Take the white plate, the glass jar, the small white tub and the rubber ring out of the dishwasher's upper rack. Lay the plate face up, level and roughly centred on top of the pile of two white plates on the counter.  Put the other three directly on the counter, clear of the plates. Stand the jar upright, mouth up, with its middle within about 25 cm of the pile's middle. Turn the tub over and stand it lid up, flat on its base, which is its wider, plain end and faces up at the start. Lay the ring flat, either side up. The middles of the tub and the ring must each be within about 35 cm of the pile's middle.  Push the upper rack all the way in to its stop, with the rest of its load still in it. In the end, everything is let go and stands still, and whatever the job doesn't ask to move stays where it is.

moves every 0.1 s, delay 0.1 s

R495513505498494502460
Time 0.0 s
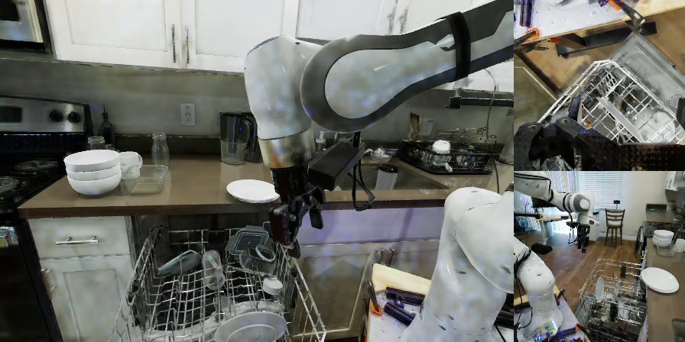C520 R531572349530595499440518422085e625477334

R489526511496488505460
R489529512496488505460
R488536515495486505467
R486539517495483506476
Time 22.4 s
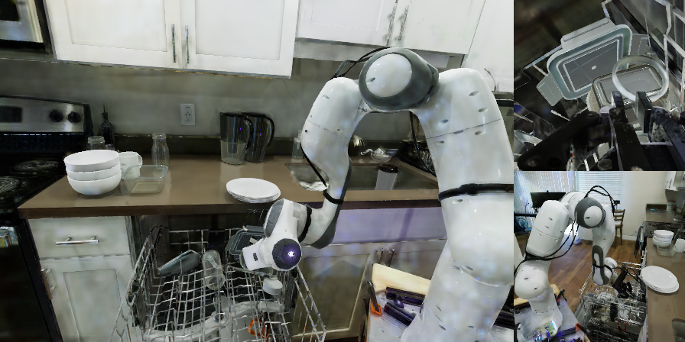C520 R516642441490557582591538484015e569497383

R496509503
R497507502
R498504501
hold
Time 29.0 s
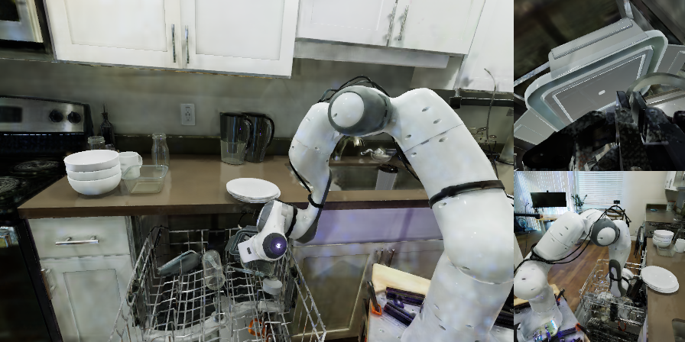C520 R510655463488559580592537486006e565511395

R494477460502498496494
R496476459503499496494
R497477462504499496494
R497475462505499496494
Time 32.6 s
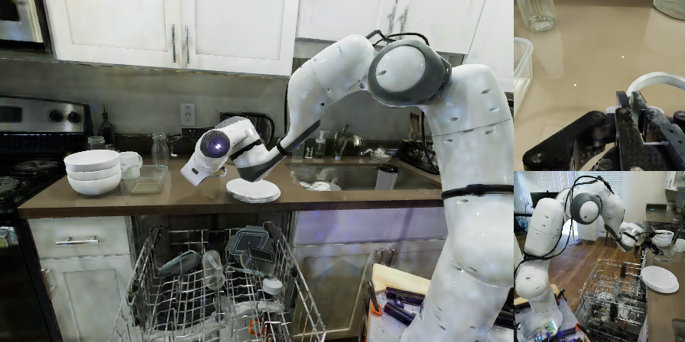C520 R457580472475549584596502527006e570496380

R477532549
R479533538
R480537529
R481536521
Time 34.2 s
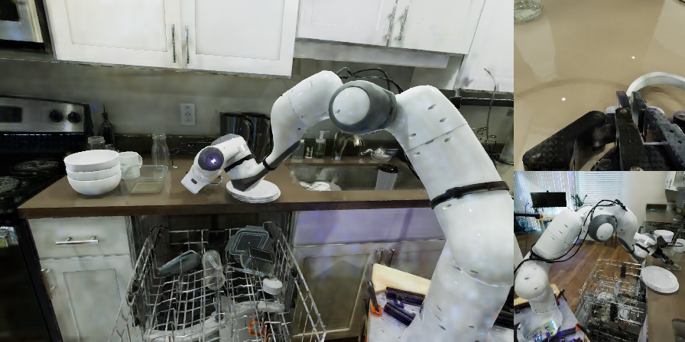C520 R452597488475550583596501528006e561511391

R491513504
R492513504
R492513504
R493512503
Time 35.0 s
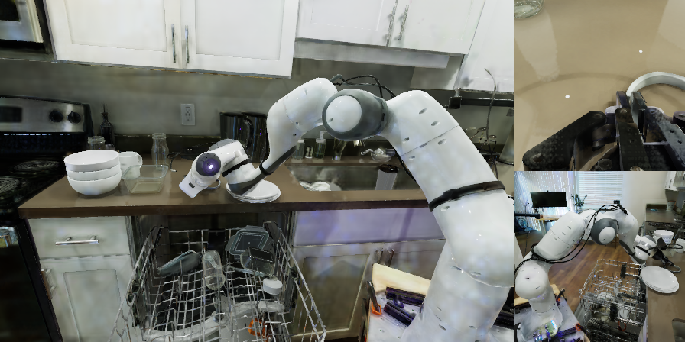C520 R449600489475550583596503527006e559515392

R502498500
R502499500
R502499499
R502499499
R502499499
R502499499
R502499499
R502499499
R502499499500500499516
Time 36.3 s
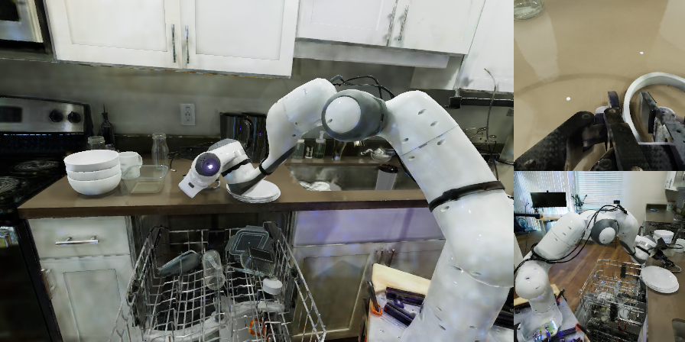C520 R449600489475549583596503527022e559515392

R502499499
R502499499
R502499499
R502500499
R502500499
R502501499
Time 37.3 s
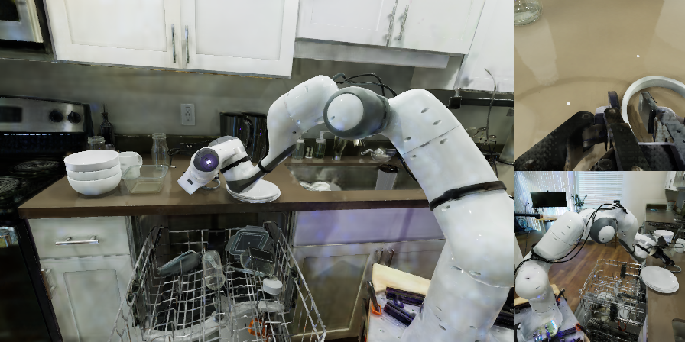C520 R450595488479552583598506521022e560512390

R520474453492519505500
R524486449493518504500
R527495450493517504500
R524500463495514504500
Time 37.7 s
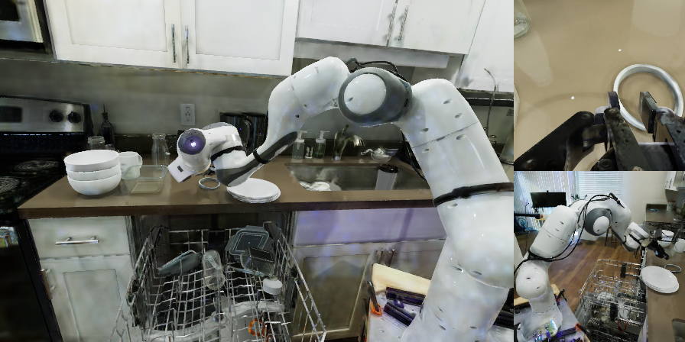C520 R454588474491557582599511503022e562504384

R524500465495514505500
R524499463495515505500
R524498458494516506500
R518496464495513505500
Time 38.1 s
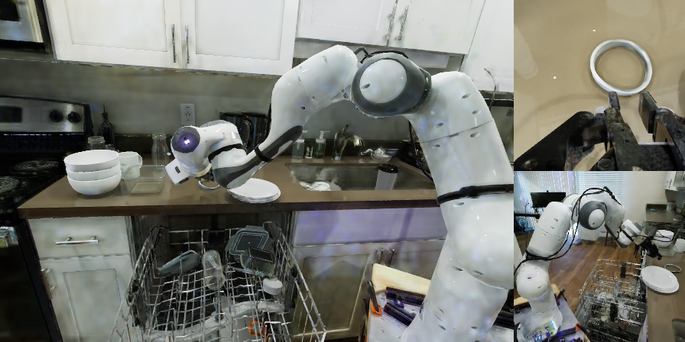C520 R461588463499561579598515490022e564499379

R520496464495514505500
R523498463495516506500
R525500460494517506500
R519500468496514505500
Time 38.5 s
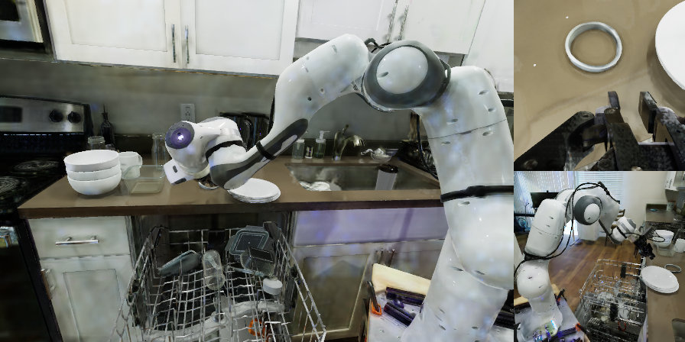C520 R467588452507566575596517476022e567495375

R521502468496514506500
R524505468495515506500
R528508464494517507500
R521504473496513505500
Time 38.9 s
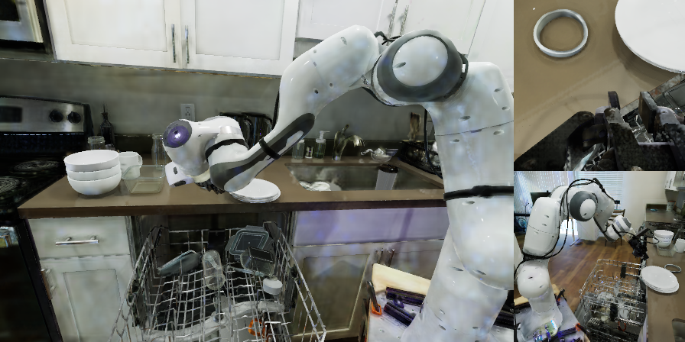C520 R474591443514570570591519463022e569492371

R522505473496514505500
R525508473496515506500
R529512470495517507500
R522509477496513505500
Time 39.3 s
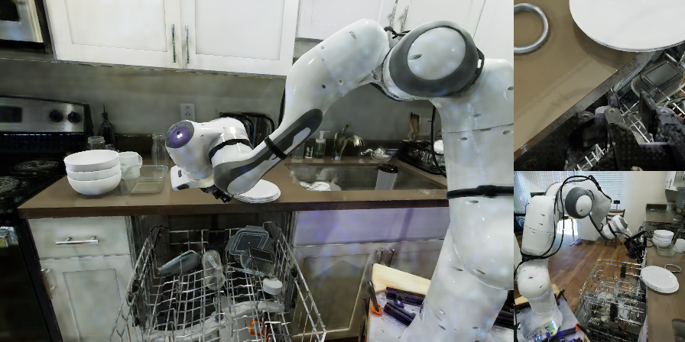C520 R482594435520574564584521450022e572489369

R523510478496513505500
R526513479496514506500
R530516477495516507500
R523513482496513506500
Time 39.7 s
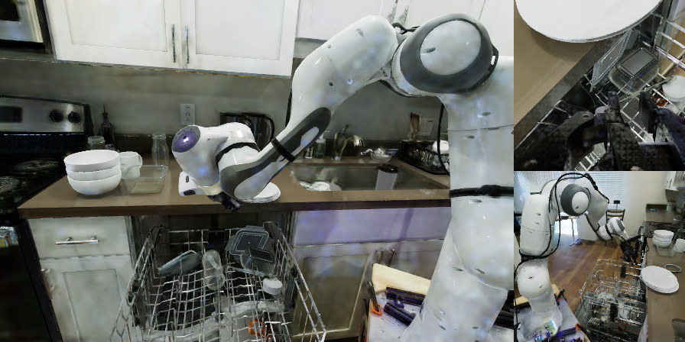C520 R491599428525577558576521439022e575487367

R523514484495513506500
R523517484495513508500
R526521483494515509500
R519517487495512508500
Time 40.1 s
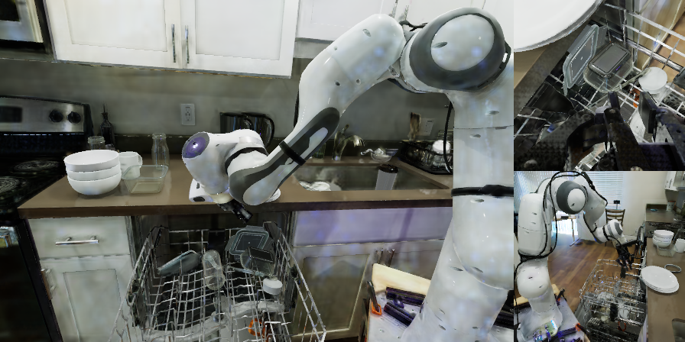C520 R501606422530581551567520428022e577486365

R520518487495512508500
R520520486495513508500
R524523485495514509500
R517518489496512508500
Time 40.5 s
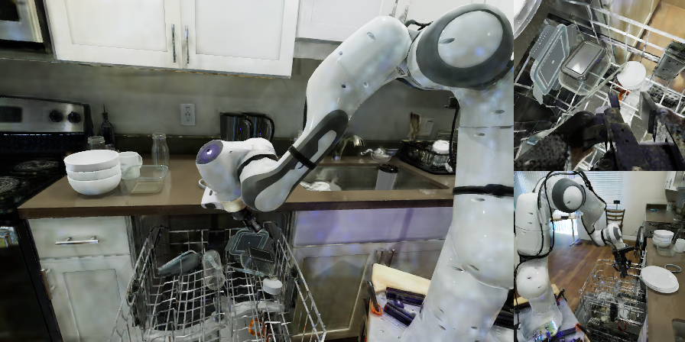C520 R510613418533584542557518420022e580484365

R516521492496512508500
R515524493495513508500
R516530494495515509500
R510524496496512508500
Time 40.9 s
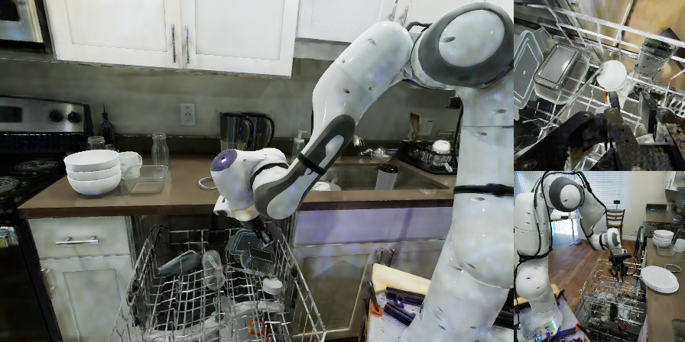C520 R518621415534587534546516413022e581484366

R506529500496512508500
R503534503495512507500
R501540506495513507500
R498537506495511506500
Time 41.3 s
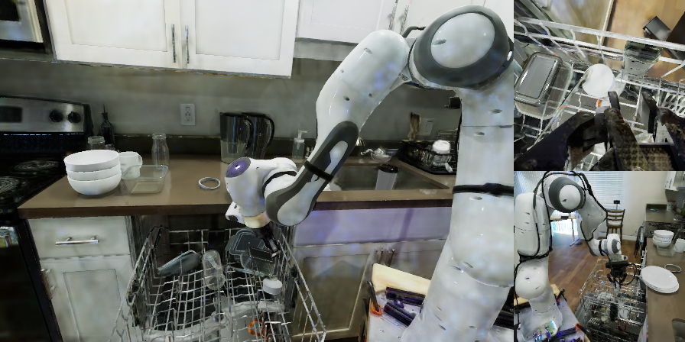C520 R525629414534590528535515408022e581485368

R494536507496510506500
R491533507497508506500
R489529508497507505500
R489525509498506505500
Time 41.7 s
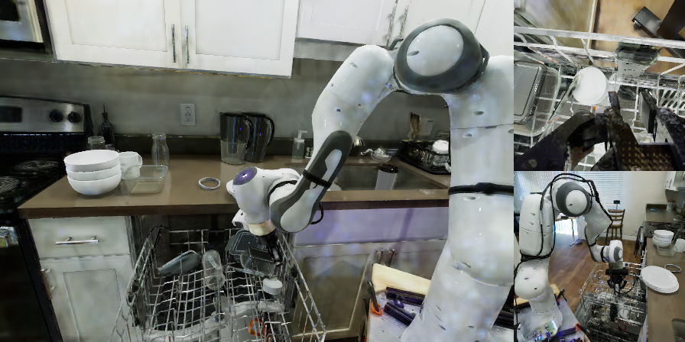C520 R528638415534592521527512405022e578488373

R488522509498506505500
R486519510499505504500
R485516510499504504500
R484515510500504504500
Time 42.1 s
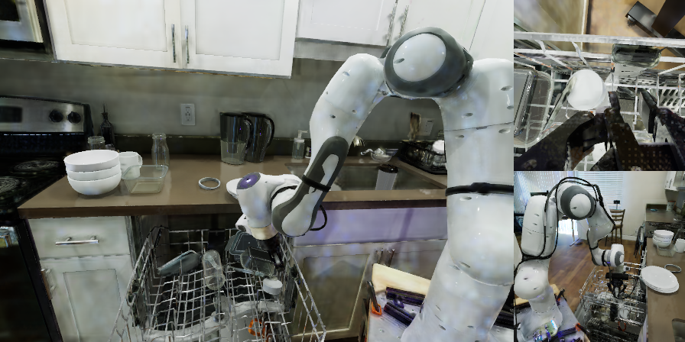C520 R530643415533593518523511403022e577490376

R484515510500503504500
R484515510500503504500
R484513510500503503500
R483511511500502503500
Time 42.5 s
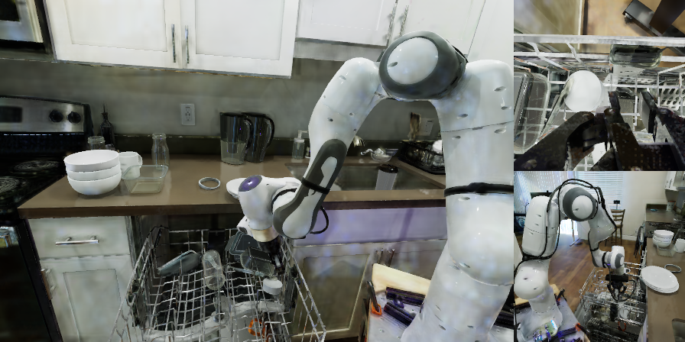C520 R530645415533593516521510403022e576491378

R482508511500502503500
R482507510501501503500
R482506510501501503500
R482506509501501503500
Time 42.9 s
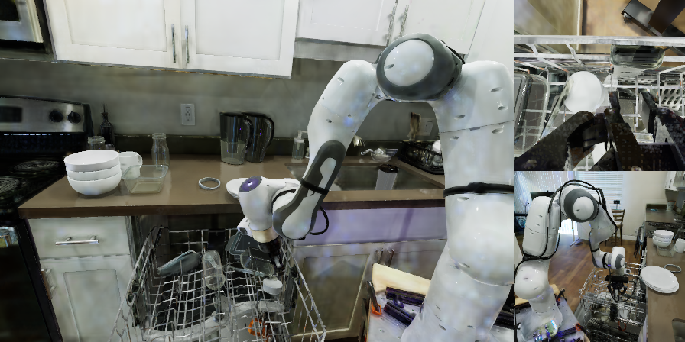C520 R530646416532593516520510402022e575492379

R485506508
R490505506
R495504504
R498501501
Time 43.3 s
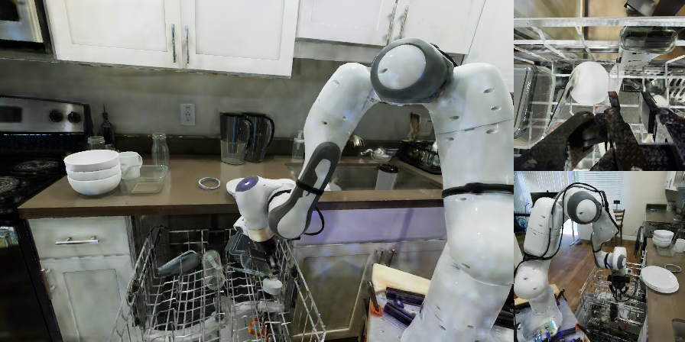C520 R526648418531594516519511402022e574493380

hold
R501498499
R501497499
R501497499
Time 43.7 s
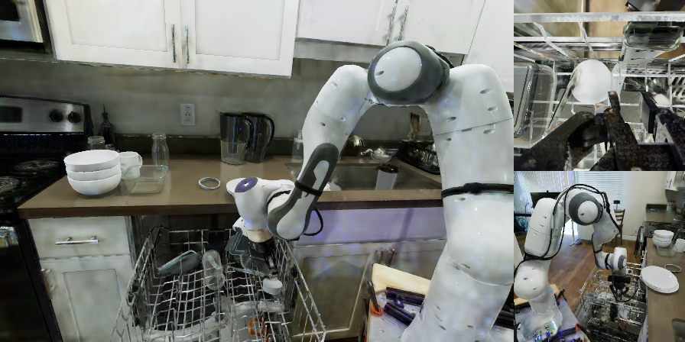C520 R526648418530594516519511402022e573494381

R501497499
R501497499
R502498499
R502498500
R502498500
R504512499498501500540
R507527499496501499540
R509542498494502499540
R507542499494501499540
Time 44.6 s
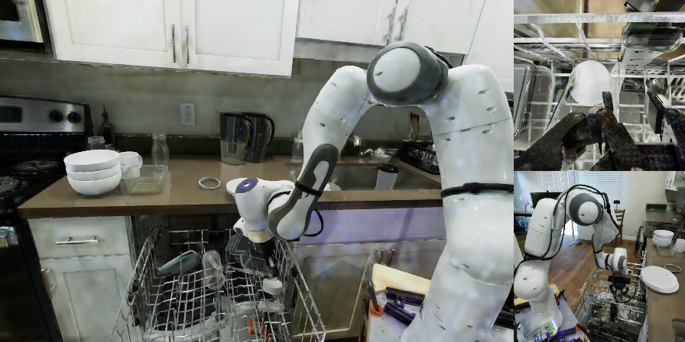C520 R527651418531594514518509402041e572496383

R506548500494501499540
R504551502494501499535
R504555503494502499526
R502545504495501499518
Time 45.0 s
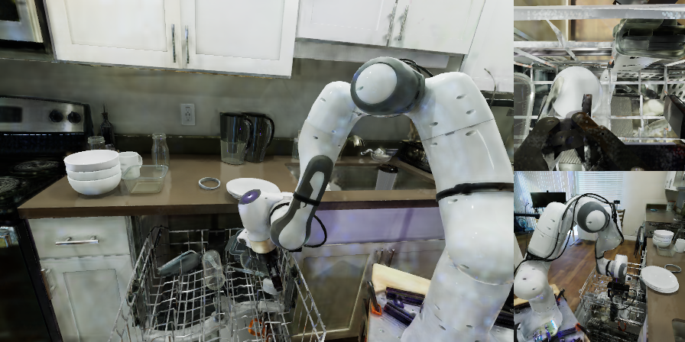C520 R530662416532594508516503401075e569502389

R503540502496500499510
R503535501
R504530498
R504526497
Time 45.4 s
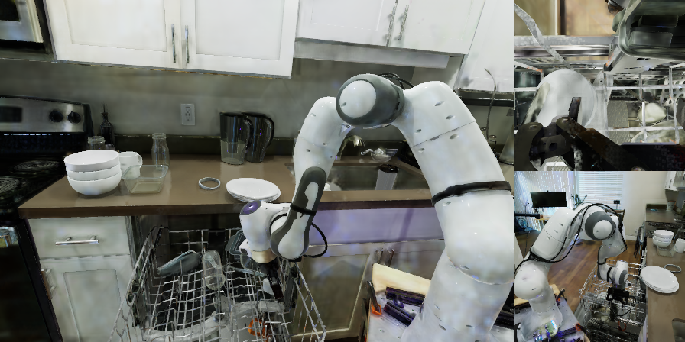C520 R532671416532595505515500401085e566508393

R503523495
R501520494
R500519493
R500519493
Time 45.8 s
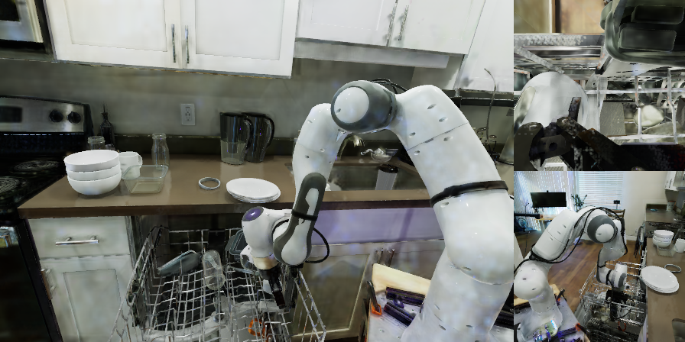C520 R533675413532595504515499401085e564511394

R501517493
R502516494
R502514495
R502512496
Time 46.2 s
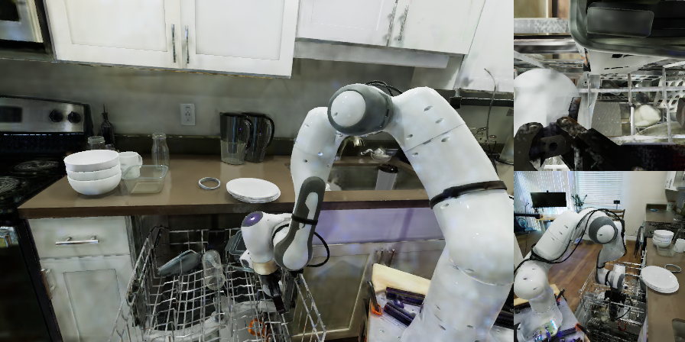C520 R533678411532595504515499401085e563512394

R500503497
R498495498
R492486510504497499500
R487478521507494499500
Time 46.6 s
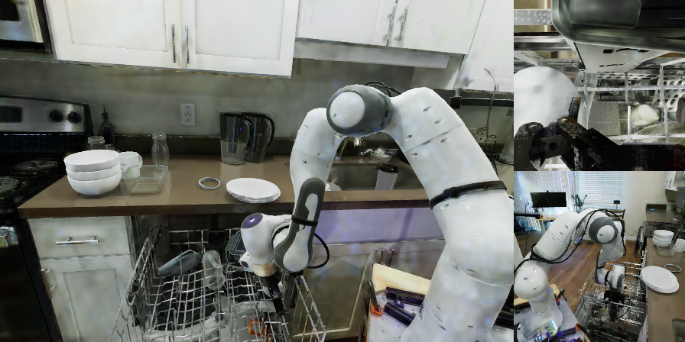C520 R532677410531595505516500401085e562512393

R487479529509492499500
R492483531510491498500
R497490528509492496500
R499495523508494496500
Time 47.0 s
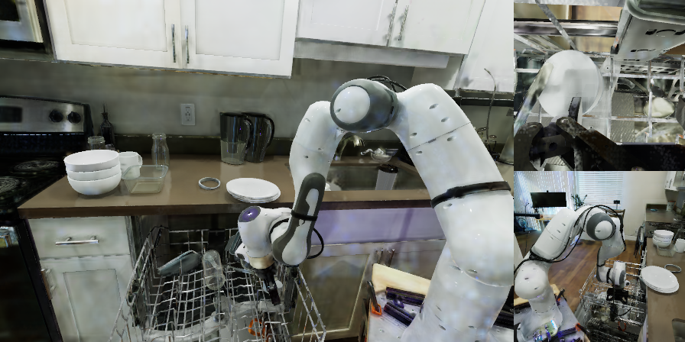C520 R527672418529595514523507403085e563509391

R500497520507495496500
R500498517506496496500
R500499516505497496500
R500499515505497496500
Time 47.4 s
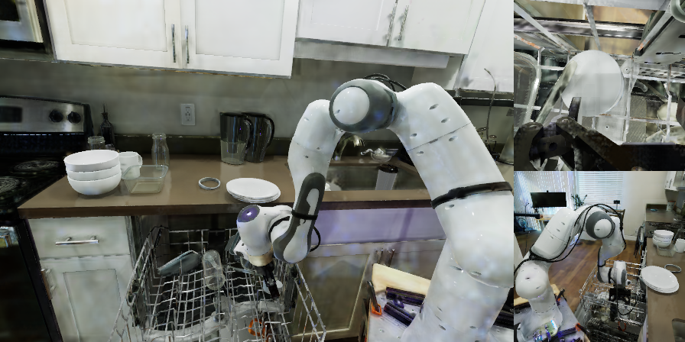C520 R526671422528594519527511404085e562509390

R500499515505497497500
R500500514505497497500
R501501511505498497500
R501501508504498497500
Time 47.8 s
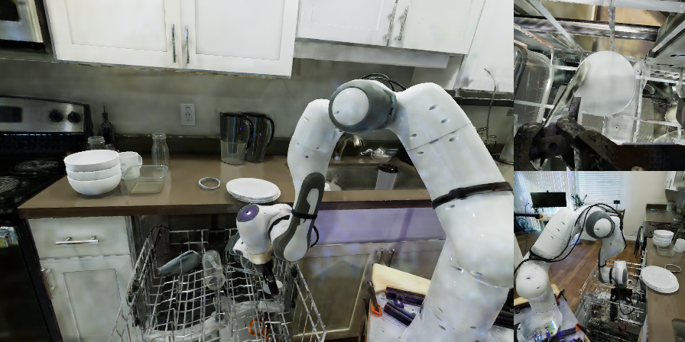C520 R526670425528593522529513405085e561509390

R501502506503499497500
R502502505502499497500
R502502505502499497500
R502502505502499497500
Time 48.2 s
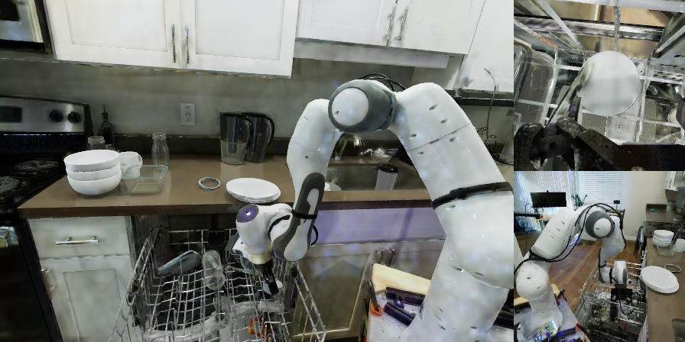C520 R526670426528593523530514406085e561509389

R502502504502499497500
R501503502
R500503501
R500504500
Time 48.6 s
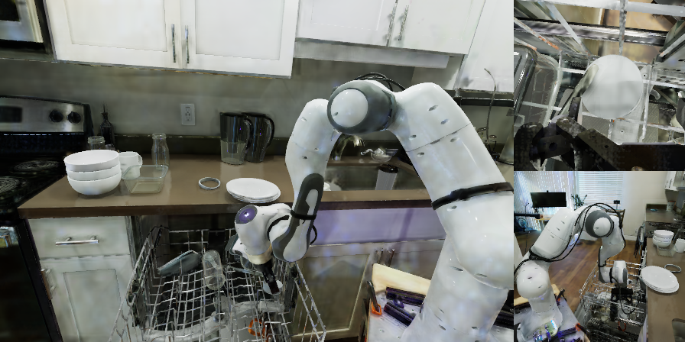C520 R526670427530592525531515406085e560510388

R500503500
R501502500
hold
hold
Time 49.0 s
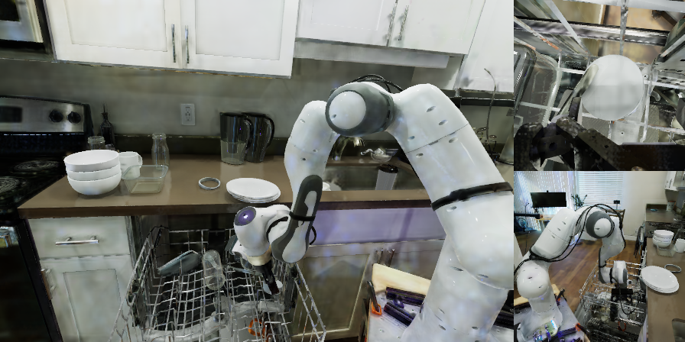C520 R526671427531592525531515406085e560510388

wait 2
R505502492494506500500
R511505485489511500500
R514508481486513500500
R516510480485513501500
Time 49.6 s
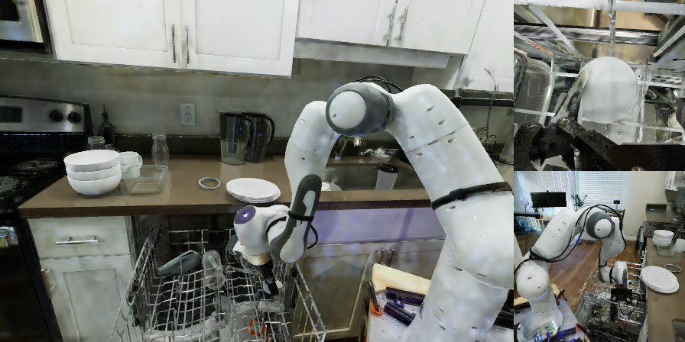C520 R528672424532593517523510403085e561511390

R513511484488509501500
R510510487491505501500
R506509487494502500500
R503507487495500501500
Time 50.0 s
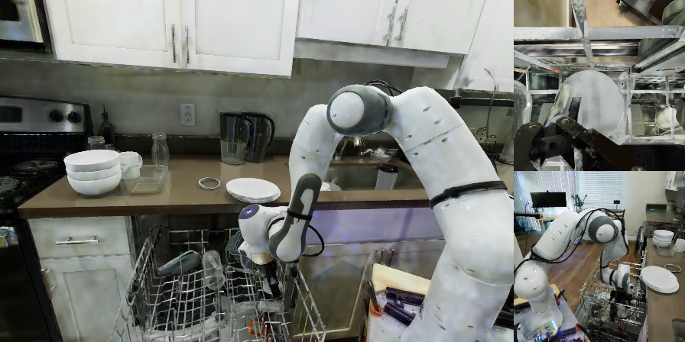C520 R532675422533594508515503401085e563512394

R501505486496500501500
R500503486497500501500
R500502486497500502500
R500501486497500502500
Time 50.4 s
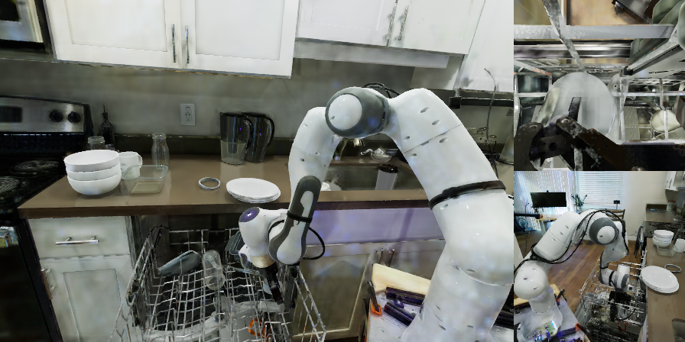C520 R532677420534594507516502401085e563513395

R500501484498500502500
R501501482498501502500
R501501481498501502500
R501502480497500502500
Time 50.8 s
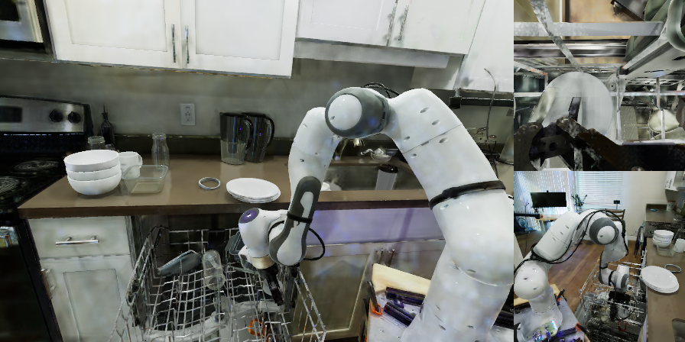C520 R532677419534594507515502401085e562513395

R501501483497500502500
R501500486498500503500
R500500487498500503500
R500500488498500503500
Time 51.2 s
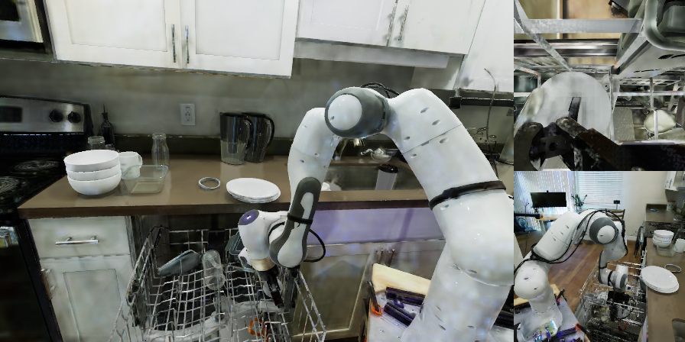C520 R533677417535594507516501401085e562513394

R500500489498500503500
R500500489498500503500
R500500491
R500499495
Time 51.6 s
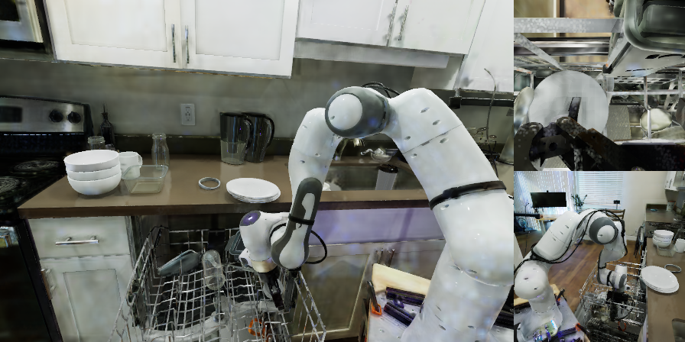C520 R533678415533594506516500401085e562513394

R500497499
R500497501
R500497502
R500497502
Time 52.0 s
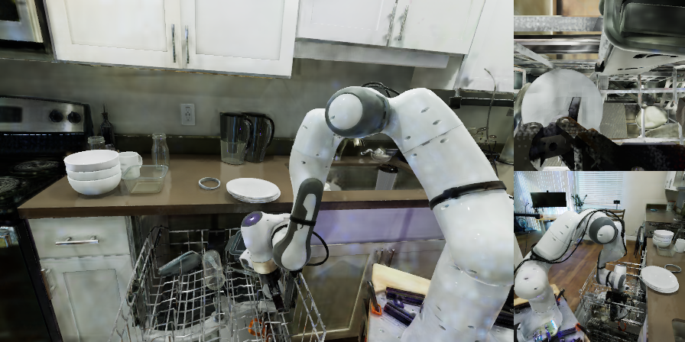C520 R532678414532595505516500401085e562513394

R500497502
R500497502
R501498502
R502498501
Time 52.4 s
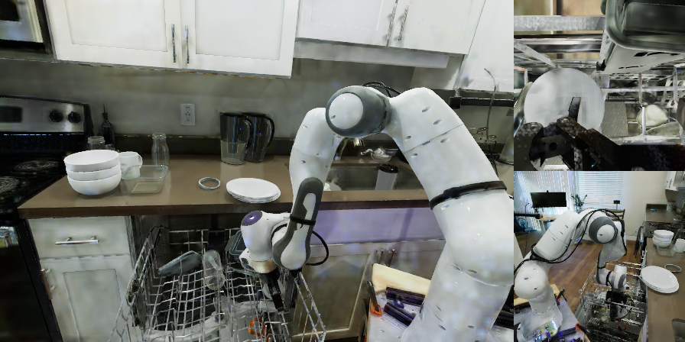C520 R532677414531595505515500401085e562513394

R502499501
R502500501
R502500501
hold
hold
